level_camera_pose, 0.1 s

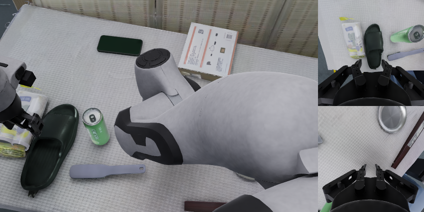R 38 791 310, 15 97 -18, 44 -23 -87, 28. L -338 699 324, 0 100 0, 96 0 -29, 65. Camera 867, 0 87 48, 100 0 0
R509698328515597482544477413028 L416675331500600500596500471065

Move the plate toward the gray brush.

R519699330520596478554471421028
